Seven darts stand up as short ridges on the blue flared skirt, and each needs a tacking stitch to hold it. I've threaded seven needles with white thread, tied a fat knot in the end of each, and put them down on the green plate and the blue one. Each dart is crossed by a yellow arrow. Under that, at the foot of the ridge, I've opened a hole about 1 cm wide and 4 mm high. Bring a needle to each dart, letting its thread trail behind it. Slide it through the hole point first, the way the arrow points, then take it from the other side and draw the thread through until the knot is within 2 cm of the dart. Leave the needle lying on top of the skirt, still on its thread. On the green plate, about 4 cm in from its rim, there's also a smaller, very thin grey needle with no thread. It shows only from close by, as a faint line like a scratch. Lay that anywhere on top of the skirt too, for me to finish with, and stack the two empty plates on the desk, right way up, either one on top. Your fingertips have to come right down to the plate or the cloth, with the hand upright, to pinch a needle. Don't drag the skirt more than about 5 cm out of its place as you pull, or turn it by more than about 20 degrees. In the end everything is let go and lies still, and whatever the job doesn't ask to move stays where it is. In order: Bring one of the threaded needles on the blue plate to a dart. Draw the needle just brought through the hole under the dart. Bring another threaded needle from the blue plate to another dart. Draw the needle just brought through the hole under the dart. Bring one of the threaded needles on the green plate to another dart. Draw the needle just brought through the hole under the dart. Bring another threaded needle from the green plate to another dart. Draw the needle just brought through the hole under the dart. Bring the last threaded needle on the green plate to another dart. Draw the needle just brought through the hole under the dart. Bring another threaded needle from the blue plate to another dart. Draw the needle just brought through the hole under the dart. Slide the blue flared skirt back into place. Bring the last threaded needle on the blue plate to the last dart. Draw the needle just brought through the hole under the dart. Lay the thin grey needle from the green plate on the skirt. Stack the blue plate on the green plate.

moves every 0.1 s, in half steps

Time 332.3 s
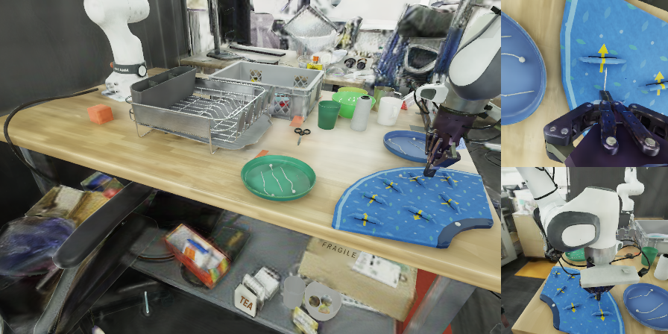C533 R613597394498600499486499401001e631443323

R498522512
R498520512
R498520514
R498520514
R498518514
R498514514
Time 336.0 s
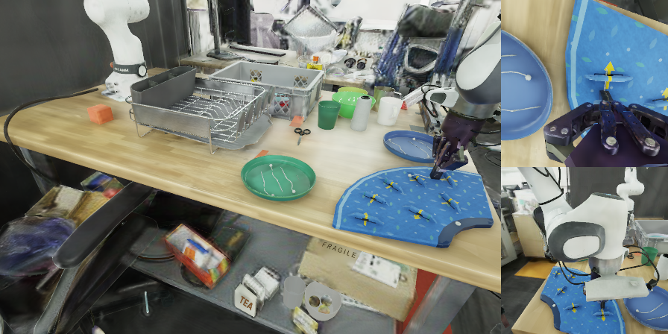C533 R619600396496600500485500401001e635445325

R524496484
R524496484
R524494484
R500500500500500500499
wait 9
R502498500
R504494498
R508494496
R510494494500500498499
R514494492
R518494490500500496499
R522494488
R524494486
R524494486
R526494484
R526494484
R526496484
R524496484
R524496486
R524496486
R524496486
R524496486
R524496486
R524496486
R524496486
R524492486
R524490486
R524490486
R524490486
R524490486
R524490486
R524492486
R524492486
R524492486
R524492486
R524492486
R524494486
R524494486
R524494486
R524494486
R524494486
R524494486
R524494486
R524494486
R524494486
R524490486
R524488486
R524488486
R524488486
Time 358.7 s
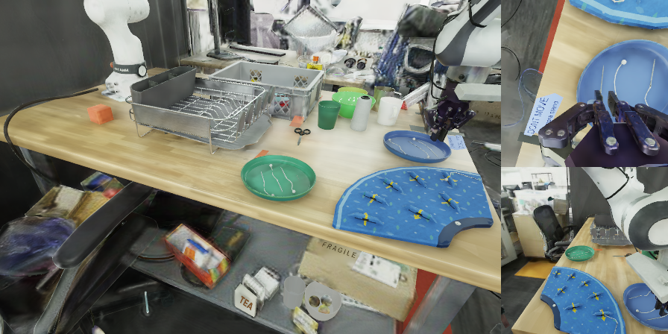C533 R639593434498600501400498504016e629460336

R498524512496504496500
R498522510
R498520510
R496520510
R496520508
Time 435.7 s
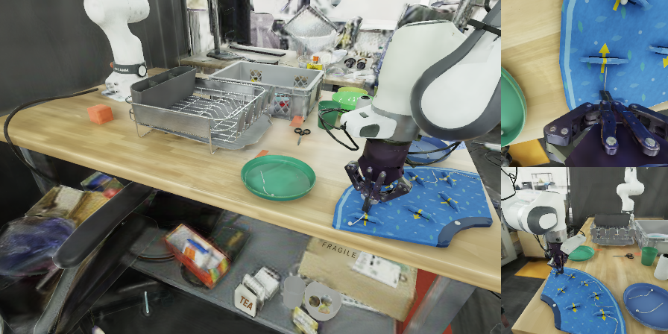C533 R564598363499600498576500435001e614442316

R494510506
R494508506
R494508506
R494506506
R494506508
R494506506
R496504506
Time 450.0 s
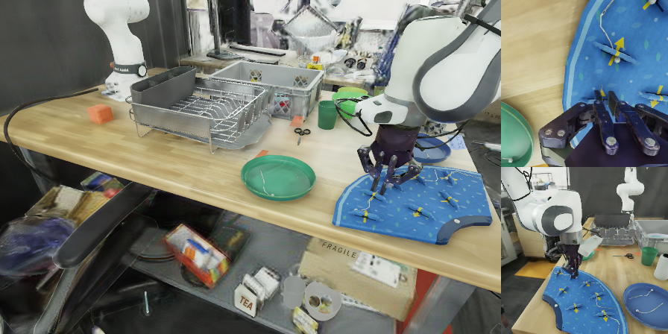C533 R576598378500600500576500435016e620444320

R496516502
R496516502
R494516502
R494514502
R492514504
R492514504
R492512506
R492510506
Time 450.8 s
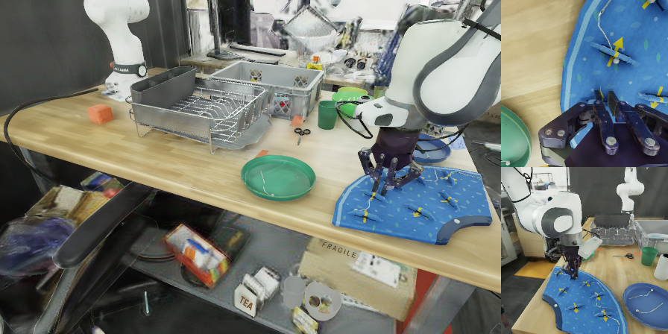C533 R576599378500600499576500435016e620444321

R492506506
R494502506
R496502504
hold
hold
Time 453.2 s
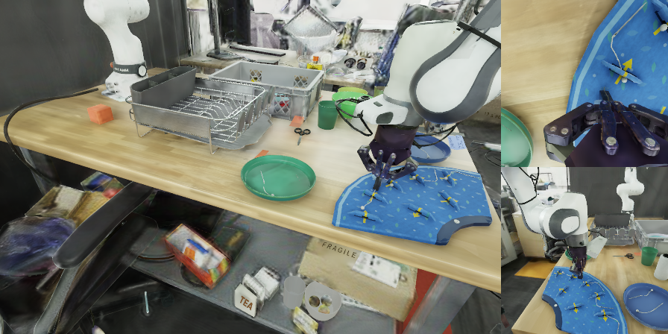C533 R578600384500600502581501442001e621446323

R518500516496490500499
R514504512496492498499
R512506508496494498499
R510506504496494500500
R510506502496494500499
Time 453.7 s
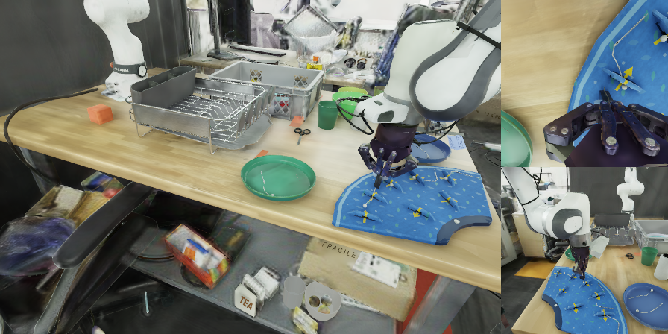C533 R579600386500600502583501444001e621447324

R510504502496496500499
R510502500496496500500
R500500500500500500499
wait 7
R500498500
R500494502500504500499
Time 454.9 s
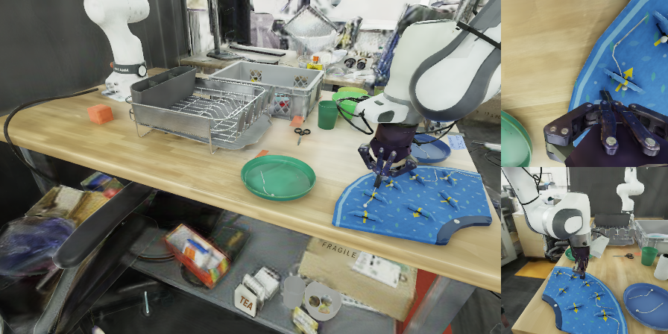C533 R579600387500600502583501444001e621447324

R500494504498516500499
R500492508498528500499
R500492514496542500499
R500492518496554500500
R500492520494558500499
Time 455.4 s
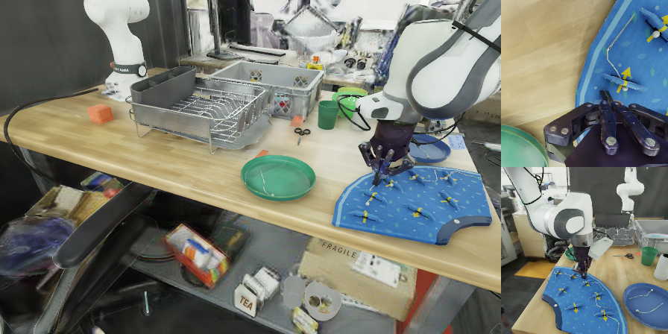C533 R579600389500600502569501428001e621447325

R498492518494560500499
R496492514496550500499
R496492510496540500499
R496492504496526500499
R498492500496514500500
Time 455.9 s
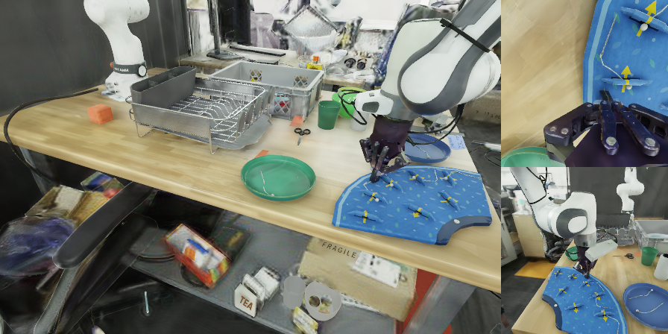C533 R579600391500600501548501412001e619448325

R498492498496508500499
R500492498
R500492498
R500492498
R498492498
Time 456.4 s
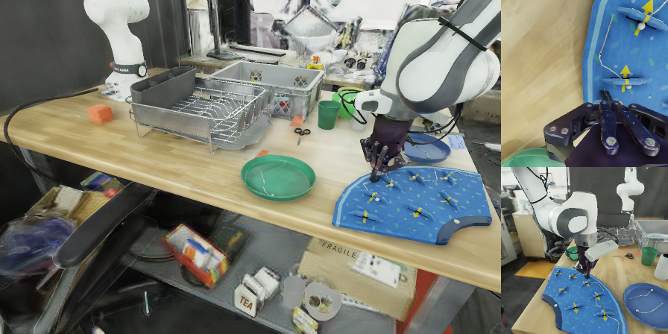C533 R579600391500600500545500411001e619448325

R498492498
R500494498
R502494498
R504494498
R504494498
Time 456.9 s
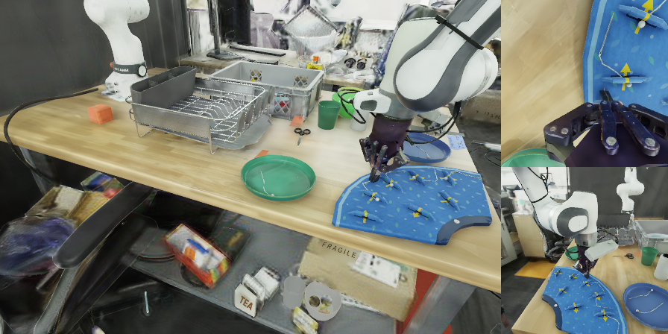C533 R579600391500600499545499411001e619448325

R502494498
R502494498
R502494498
R502494498
R502496498
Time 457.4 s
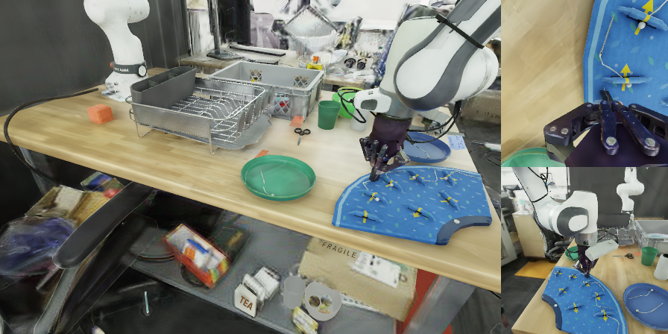C533 R579599392500600499546500411001e619448325

R502498498
R502500496
R502500496
R502500496
R502500496
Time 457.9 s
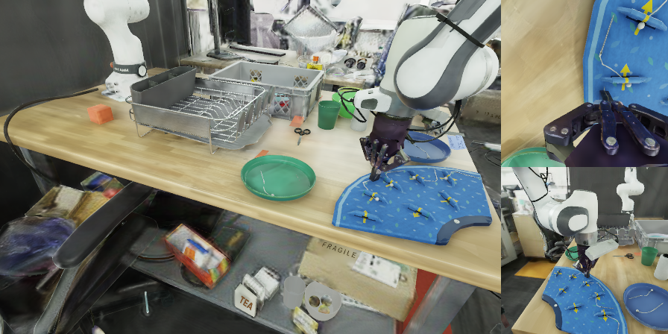C533 R579599392500600499546499411001e619448324

hold
hold
hold
hold
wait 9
R498500500502500500515
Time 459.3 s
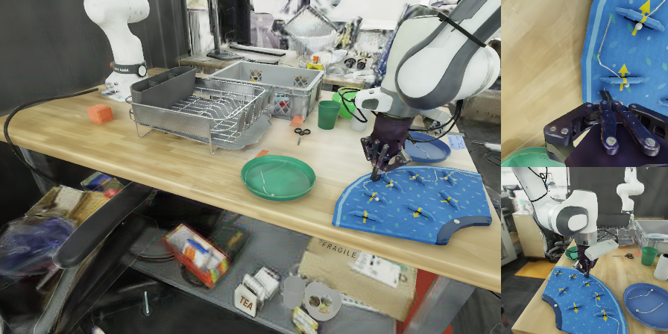C533 R579599391500600499546499411002e619448324

R498500500502500500515
R494494500502498500513
R492486500
R472472502500486500500
R454458500500476498500
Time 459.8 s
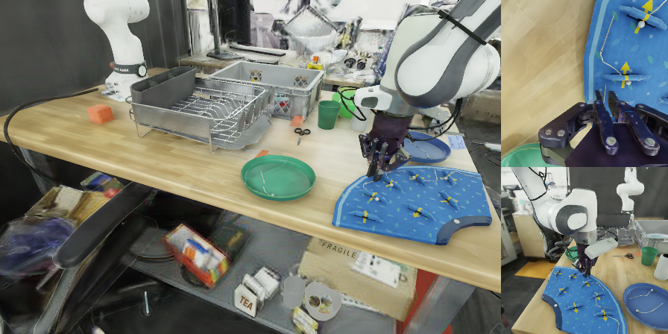C533 R577597391499600500548501412016e619447324

R422454501500460498500
R400456503500448496500
R372470507500432496500
R354486511500422496500
R340500515500416496500
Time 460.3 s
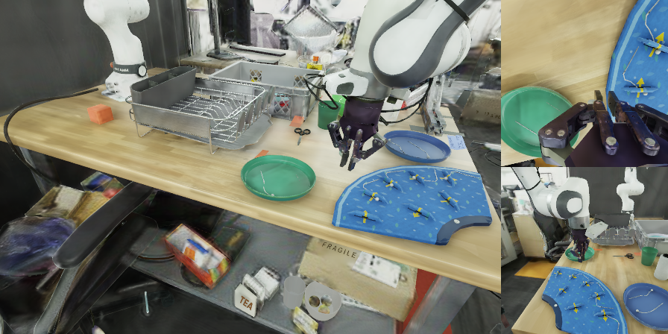C533 R556588389498600501577502436016e615447321

R330516521500412496500
R328526525500412496500
R328532527498412496500
R342534531498420496500
R354536533500426496500
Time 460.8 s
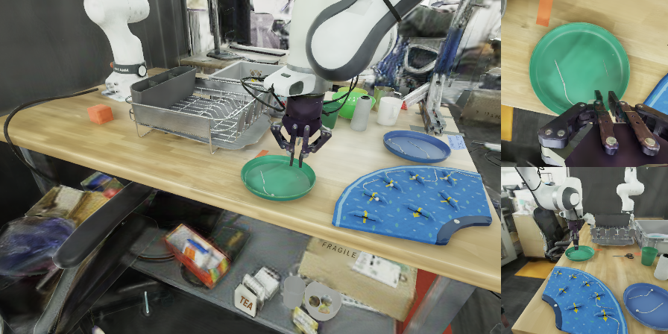C533 R529587388498600500598502482016e606456325

R380540533500440496500
R402544531500452496500
R436548528500468496500
R460548528500480496500
R480546524500490496500
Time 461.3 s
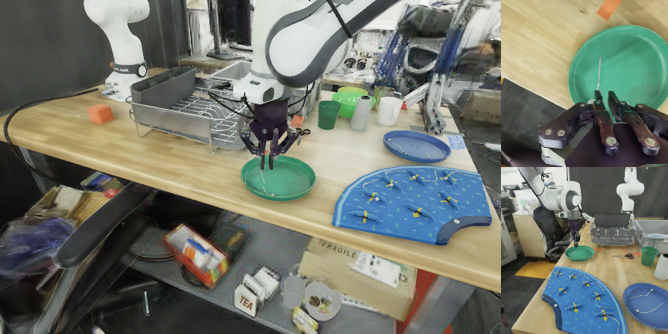C533 R511590390498600500599502512016e597468328

R492542522500496496500
R496534518
R496528514
R498524514
R498522512
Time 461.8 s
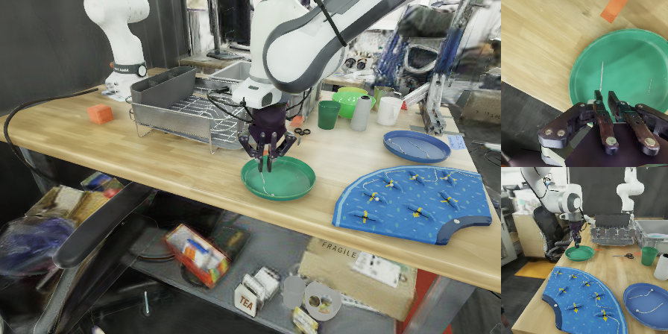C533 R510593391498600499599502513016e597471330

R498520512
R498522510
R496520510
R496514508
R496508506
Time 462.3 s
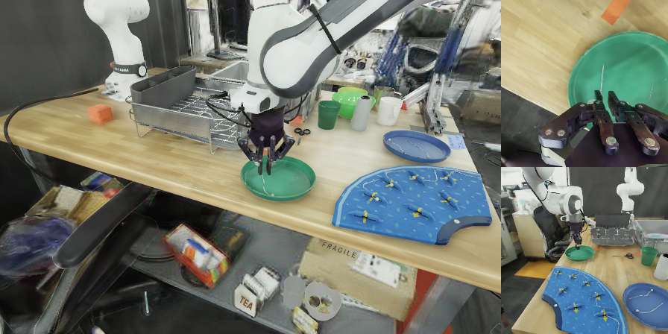C533 R510596392500600499599500514016e596474330

R498500504
R500496502
R502494500
R502496498
R504496496
R504498496
R504498496
R504498496
R504498496
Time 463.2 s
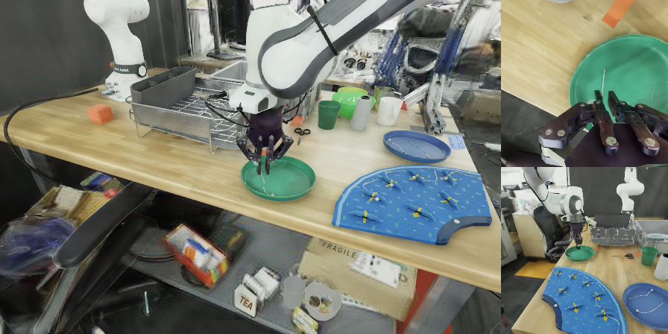C533 R510596393500600500599500513016e595475330

R504498496
R504498496
R504498496
R504496498
R504496498
R504496498
R504496500
R502496500
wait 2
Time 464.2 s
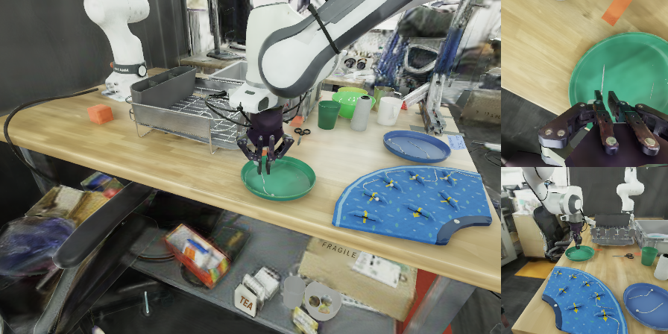C533 R510595392500600500599500513016e595474330

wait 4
R498504502
R498506502
R498512502
R498516502
R496522502
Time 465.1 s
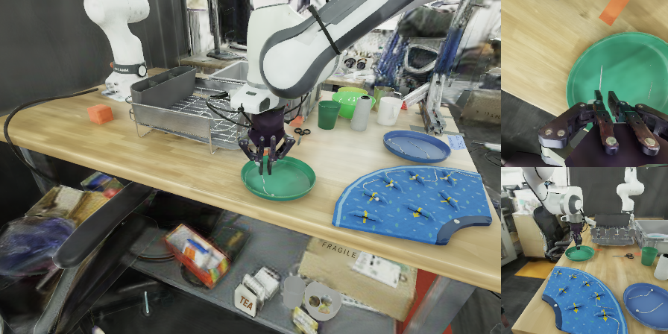C533 R511596393501600500599499513016e595474330

R494526502
R490530504
R488532504
R486532506
R484532506
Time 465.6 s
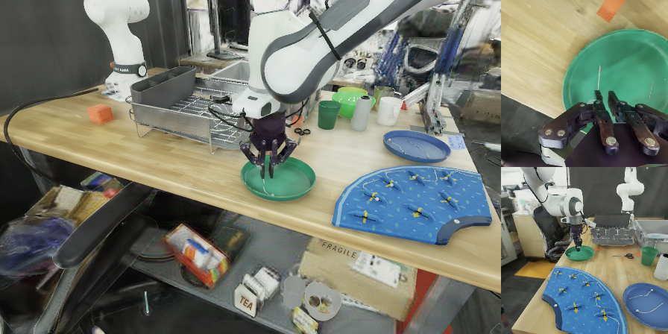C533 R512598392501600499599499513016e595475330

R484528506
R482526508
R482522508
R482520508
R482518510
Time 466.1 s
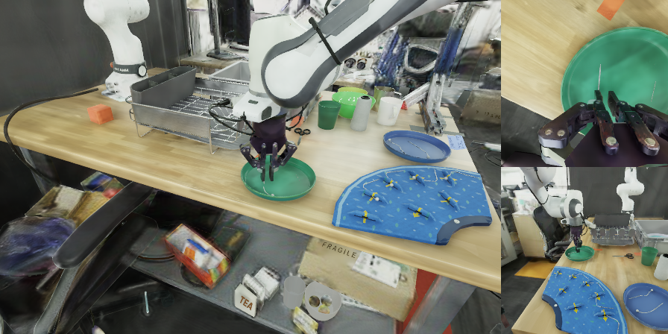C533 R512600392501600499599499513016e595476331

R482516510
R482516510
R482516510
R484516508
R486512508
R490506506
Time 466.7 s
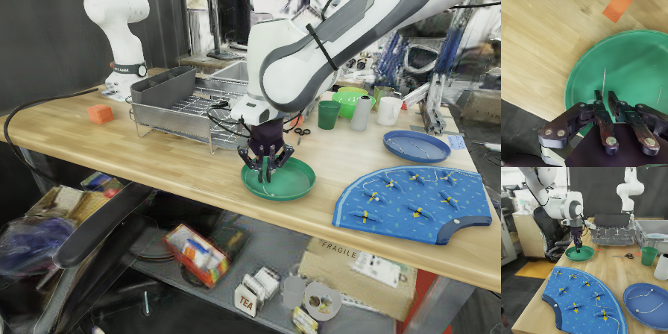C533 R511601392500600500599500514016e594477331

R494504504
hold
R502504500
R504504498
R504502498
R504502496
R504502496
R504502498
R504502498
R504502496
R504502496
R504502496
R504502498
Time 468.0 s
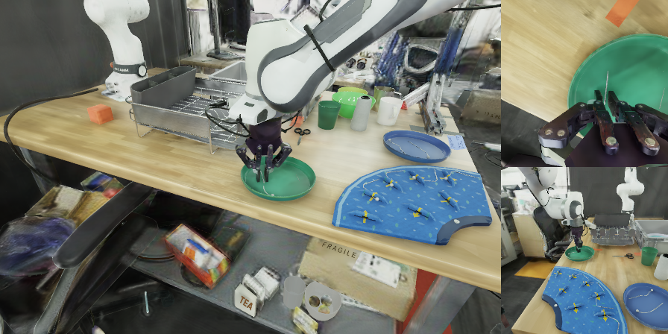C533 R509601393499600500599501513016e594478331

R504502496500500498484
R504504496500500498484
R506504498500500498487
R506504500
R506504500
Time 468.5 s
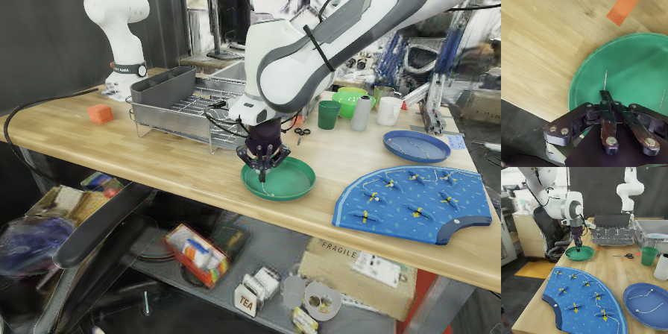C533 R509601393500600500599500514001e594478331

R506504500
R506494500
R506486500
R506464500
R506440500
R504412500
R502386500
R506374492500504502499
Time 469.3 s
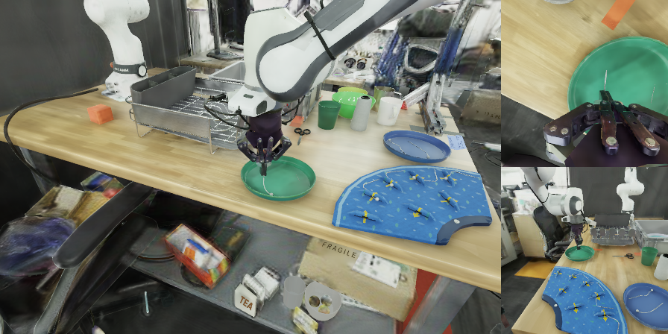C533 R510595394502600501599498514001e595475330

R512372482498508502499
R534394462496520504499
R552416446496528504499
R577440425496540504499
R591454413496548504499
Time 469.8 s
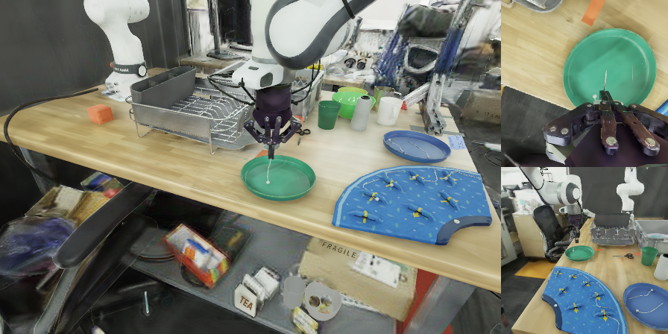C533 R514583391502600500600498502001e598465327

R605462399498556504499
R615464393500560504499
R623466391500564504499
R625466391502564504499
R621472399502562506499
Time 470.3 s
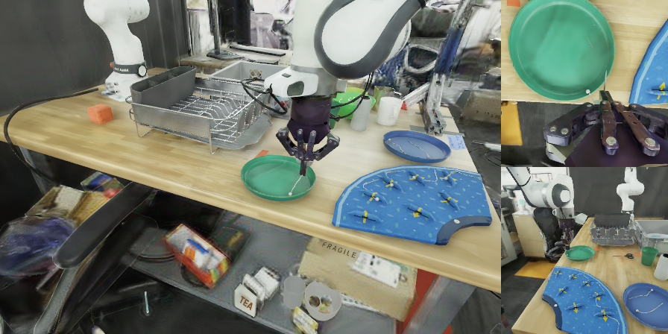C533 R531584376502600496594497466001e607449320

R613480405504558506499
R597488413504548504499
R585496421506540504499
R561504430506528506499
R546508440506518506499
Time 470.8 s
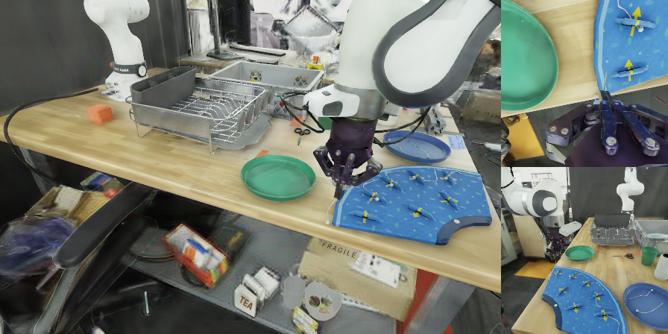C533 R548589360501600496580497440001e611440313

R534510444504512506499
R526512450506508504499
R522510454506504504499
R518510458506502504499
R514506464506502504499
